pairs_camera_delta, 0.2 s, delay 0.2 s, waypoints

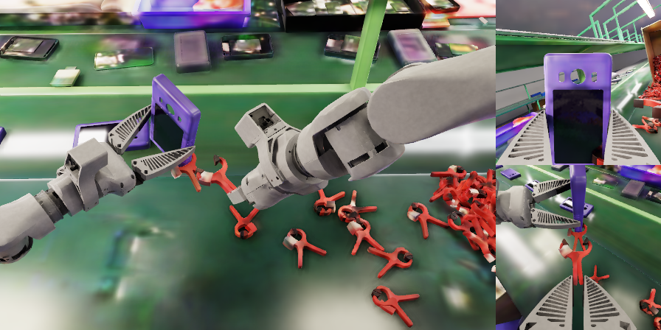R -16 50 745, -40 26 88, 74 -48 47, 17. L -153 -68 817, 69 -54 48, 69 69 -23, 109. Camera 813, 0 -67 -75

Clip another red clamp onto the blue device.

R: position x=-13 y=-50 z=-8 rotation rx=+2.2 ry=-3.5 rz=-2.2 grip=-17 | L: position x=-1 y=-1 z=+0 rotation rx=+0.2 ry=+0.3 rz=-0.1 grip=-40
